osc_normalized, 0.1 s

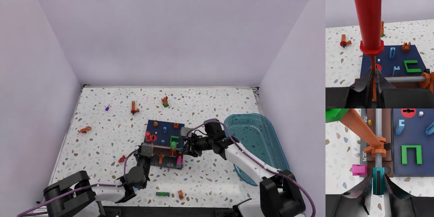R 270 -73 123, 11 83 -55, 99 -13 0, 17. L 281 86 164, 99 -14 1, -14 -99 -1, 5. Camera -94 14 996, 56 1 -83, 1 -100 -1

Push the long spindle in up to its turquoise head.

[0.002, 0.016, 0.000, 0.000, 0.000, 0.000, 1.00, 0.000, 0.000, 0.000, 0.000, 0.000, 0.000, 1.00]
